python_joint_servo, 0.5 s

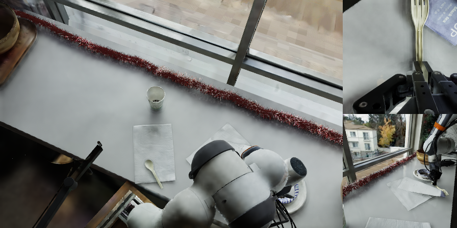R joints -12 21 -11 -138 4 142 -7, 376 -169 15, -27 10 -96, 32 95 0, 9. Camera -19 -36 1270, 36 27 -89, 63 -78 1
arm.servo_j([-0.210, 0.360, -0.194, -2.401, 0.077, 2.477, -0.122])
arm.gripper.move(0.009)

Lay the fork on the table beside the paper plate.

arm.servo_j([-0.195, 0.213, -0.216, -2.419, 0.029, 2.352, -0.091])
arm.gripper.move(0.000)
